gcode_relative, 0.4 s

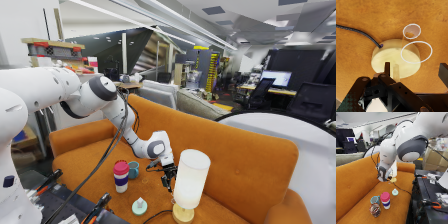R 544 -274 111, -16 -40 -90, 96 -27 -5, 72. Camera -56 -428 799, 88 33 -34, 38 -92 7

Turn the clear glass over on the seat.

G91 G1 X0.0 Y-0.2 Z1.1 A-0.2 B-0.1 C0.1 S72.2
